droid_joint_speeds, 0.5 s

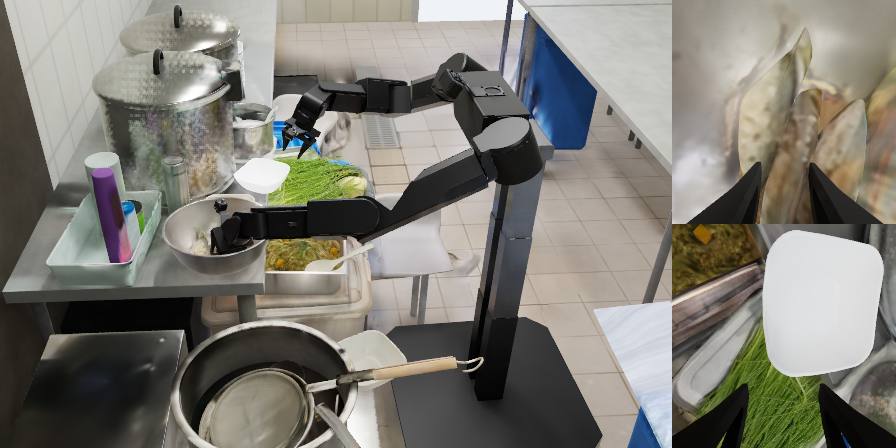R joints -36 52 26 -90 -44 44 78, 471 -366 115, 40 0 -92, 80 -49 35, 49. L joints 65 -1 -47 23 17 -36 -31, 692 27 41, 49 -39 -78, -81 -53 -25, 33. Camera 553 1565 1164, -9 -82 -56, -99 11 0

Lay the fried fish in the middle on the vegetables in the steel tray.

[0.00, 0.00, 0.00, 0.00, 0.00, 0.00, 0.00, 0.51, 0.07, 0.06, -0.05, -0.22, -0.05, -0.03, 0.15, 0.80]
